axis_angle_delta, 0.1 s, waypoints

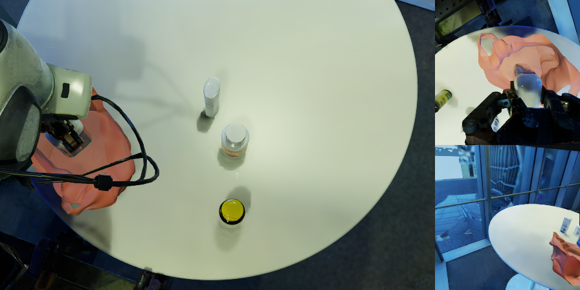R 409 89 190, 1 -1 -100, 46 89 0, 42. Camera 260 -244 1025, 25 9 -96, 35 -94 0

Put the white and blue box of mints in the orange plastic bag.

position: -0.7 0.4 -0.4; rotation: 0.48 0.27 0.83 1.2; gripper: 0.2
